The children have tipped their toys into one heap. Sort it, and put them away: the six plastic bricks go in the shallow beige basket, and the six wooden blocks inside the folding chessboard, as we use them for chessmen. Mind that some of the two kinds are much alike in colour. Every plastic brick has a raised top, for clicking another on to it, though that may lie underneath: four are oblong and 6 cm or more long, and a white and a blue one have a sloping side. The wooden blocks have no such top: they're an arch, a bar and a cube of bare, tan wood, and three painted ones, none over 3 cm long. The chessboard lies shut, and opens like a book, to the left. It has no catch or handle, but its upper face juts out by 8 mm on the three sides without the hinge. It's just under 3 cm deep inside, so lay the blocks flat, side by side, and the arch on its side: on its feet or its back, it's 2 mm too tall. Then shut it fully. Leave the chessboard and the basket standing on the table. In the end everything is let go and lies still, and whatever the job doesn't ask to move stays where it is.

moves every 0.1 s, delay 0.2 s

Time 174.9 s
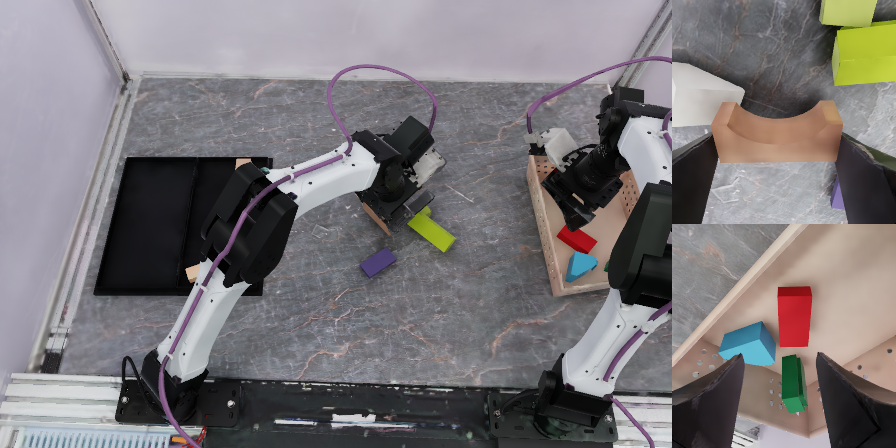C560 R603718378487598513571500570053 L520731388522594527564508423078

R456492515508510503500 L463485503497498501490
R463493514507508503500 L464491502497498502490
R462493514507508503500 L460498501496499503490
R463493514507510503500 L458504499496500504490
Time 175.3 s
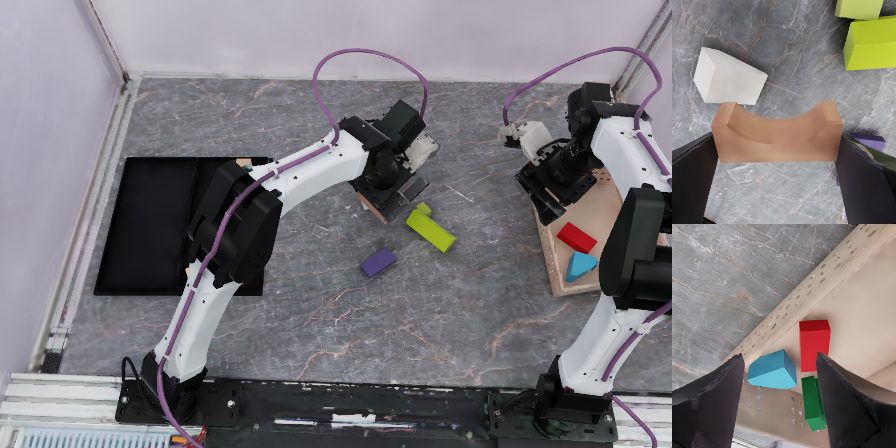C560 R591717381487598517574498567053 L515724391524593529567506426078

R457492516508510503500 L453507499495501504490
R463493513507508503500 L460506499496501504490
R463493514507509503500 L460503503497501503490
R464493515507510503500 L460503502497501502490
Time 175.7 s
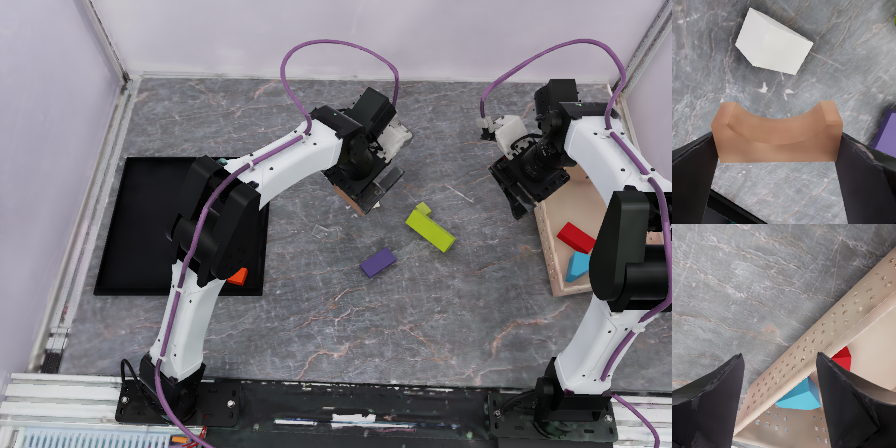C560 R580717384486597521578498562053 L504722393522593528570505429078

R457493518508510503500 L455506501496502502490
R463494516507508503500 L462507500496502502490
R462494519507509503500 L461507502497502502490
R462495522508510503500 L462508501496502502490
